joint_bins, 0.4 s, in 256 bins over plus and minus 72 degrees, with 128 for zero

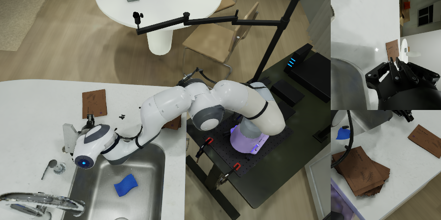R joints -26 53 7 -63 -67 100 -144, 621 -488 52, -34 -79 -51, -38 -38 84, 16. Camera 681 196 1039, -33 -44 -84, -81 59 1

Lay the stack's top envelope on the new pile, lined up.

130 129 125 130 131 129 205 45
